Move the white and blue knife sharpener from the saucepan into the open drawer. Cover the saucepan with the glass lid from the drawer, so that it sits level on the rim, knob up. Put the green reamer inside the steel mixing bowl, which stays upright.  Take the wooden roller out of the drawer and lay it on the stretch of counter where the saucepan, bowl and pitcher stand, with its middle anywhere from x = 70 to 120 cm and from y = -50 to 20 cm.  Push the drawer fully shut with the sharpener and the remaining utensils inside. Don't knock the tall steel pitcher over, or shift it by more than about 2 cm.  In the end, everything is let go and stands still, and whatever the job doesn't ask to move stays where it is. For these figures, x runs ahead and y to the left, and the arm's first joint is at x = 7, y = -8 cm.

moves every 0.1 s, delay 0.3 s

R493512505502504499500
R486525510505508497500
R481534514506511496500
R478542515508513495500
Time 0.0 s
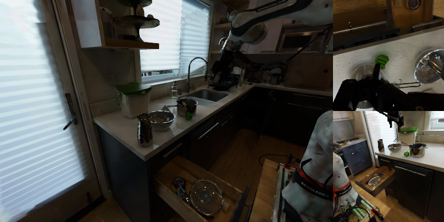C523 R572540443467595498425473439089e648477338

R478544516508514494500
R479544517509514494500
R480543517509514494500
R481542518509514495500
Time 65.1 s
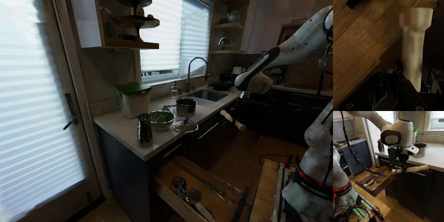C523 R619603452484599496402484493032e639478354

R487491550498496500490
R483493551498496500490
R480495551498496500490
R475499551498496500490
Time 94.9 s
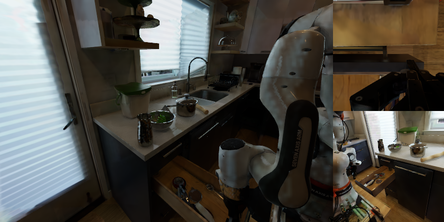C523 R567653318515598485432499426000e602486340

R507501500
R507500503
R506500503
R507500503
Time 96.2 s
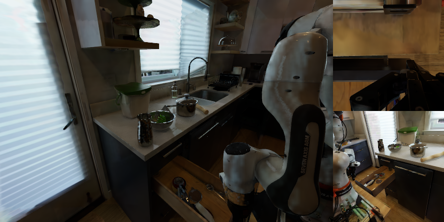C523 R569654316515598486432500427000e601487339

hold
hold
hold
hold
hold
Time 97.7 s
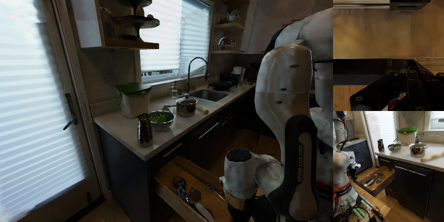C523 R570662317515598487433501426000e593492339

R500500500500500500500
R500500500500500500500
R507500495
R505500497
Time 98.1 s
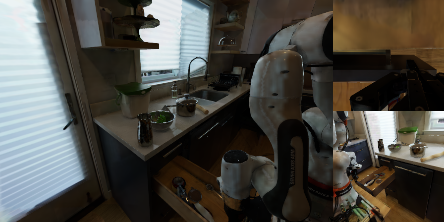C523 R566663321511599490432500426000e591494339

R504500498
R503500498
R503500498
R504497496498501498500
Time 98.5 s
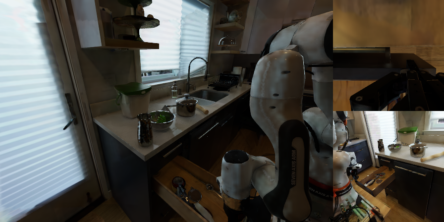C523 R567663319512599489433500426000e591494339

R504495493497501497500
R506496491497501496500
R508497491496501496500
R507499492497501497500
R505503495498501498500
R503507498
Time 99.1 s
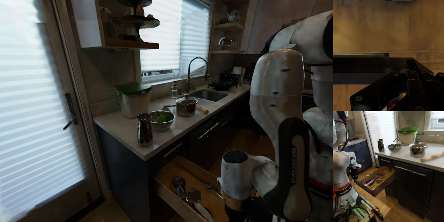C523 R569662317515598487433500426000e592493340

R502510498
R501510498
R501513498
R499515498
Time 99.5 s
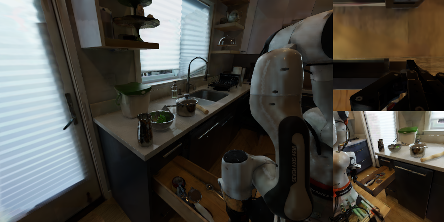C523 R570662316516598486432500426000e592493341

R498517498
R496516499
R495514499
R494512499
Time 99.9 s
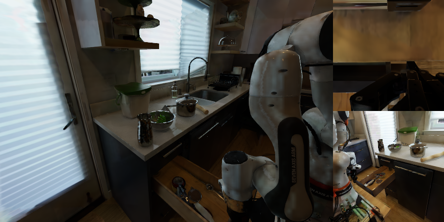C523 R571663316517597485432501426000e591494341

R494511499
R494510499
R494510499
R495509499
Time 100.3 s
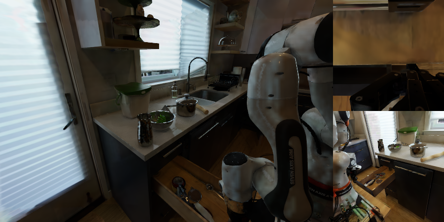C523 R571664316517597485432501427000e589495341

R497507500
R498504500
R499502501
hold
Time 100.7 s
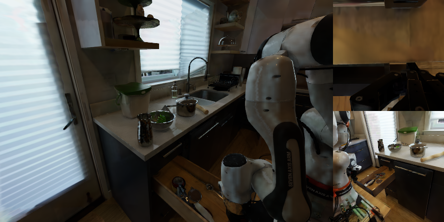C523 R570666316517597485432501427000e587497341

R500498501
R500497500
R500497500
R500497500
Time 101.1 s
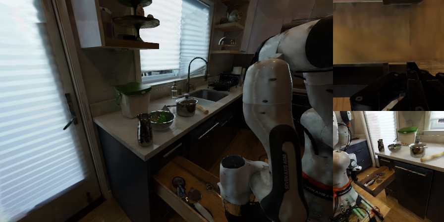C523 R570667316517597485432500427000e586498341

R500497500
R501497500
R501497500
R501497500
R497498504
R493498508501500501500
R482499518504500504500
R473501527506500506500
R473501525506500506500
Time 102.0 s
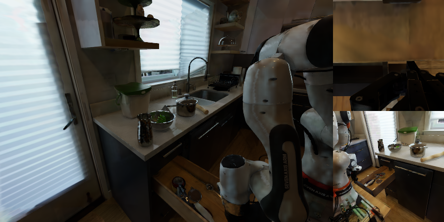C523 R569667316516598485432500427000e586498341

R465501532507501508500
R460502537508501510500
R456502540509501511500
R453502543510500512500
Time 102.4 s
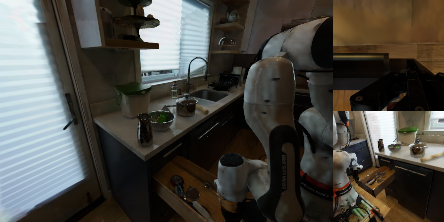C523 R564667321512599490432501427000e587497338

R452503543510500512500
R453505542510499512500
R453507542510499511500
R454509543510499511500
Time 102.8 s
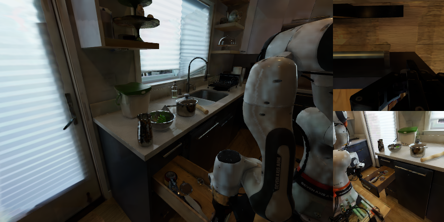C523 R554666331502600499431500427000e586498334

R454510543510499510500
R453510544511500510500
R452510545511500510500
R452510545511500511500
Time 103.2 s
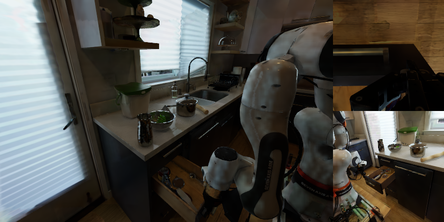C523 R543665341492599507432499427000e584500330

R451510546510499511500
R451510547510499510500
R452511547510499510500
R451510547511499509500
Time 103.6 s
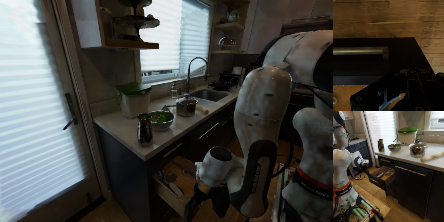C523 R532666350483597515431499428000e580505327

R452510547511499509500
R452510546511499509500
R452510546510499509500
R452511546510499509500
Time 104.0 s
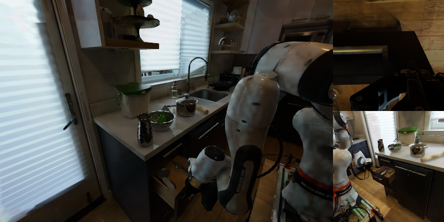C523 R519666362474594524431499428000e576511326

R452511546510498509500
R452511547510498509500
R454511546510498509500
R457511543509498508500
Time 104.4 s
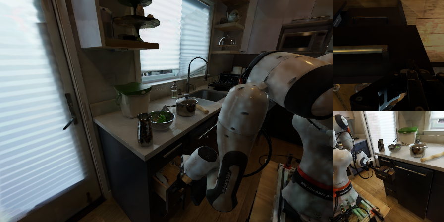C523 R510666371468590530431499428000e572517325

R464511537508498507500
R469511532507498506500
R474511528506499505500
R478511524505499503500
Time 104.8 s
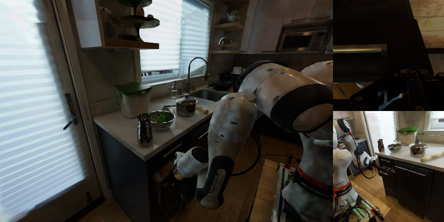C523 R499666380461585536431499428000e568524326

R483511521504498502500
R485511519503498501500
R487510518503498501500
R490510516
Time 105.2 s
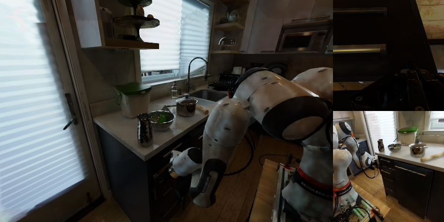C523 R493666385458582539431499428000e566528326

R490510516
R490510516
R490510516
R491510516
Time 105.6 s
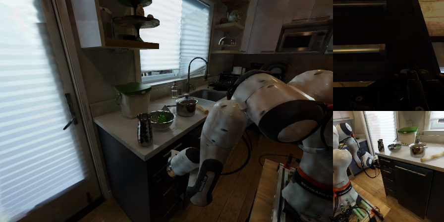C523 R491666387457581539431499428000e566530327

R492510514
R494510513
R495511511
R496511511
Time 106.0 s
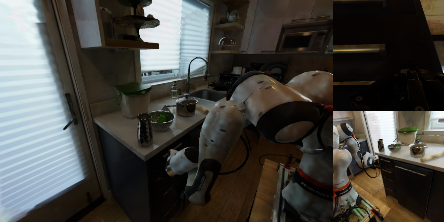C523 R490666388457581540431499428000e565531327

R497511510
R498511510
R499509508
R500507504
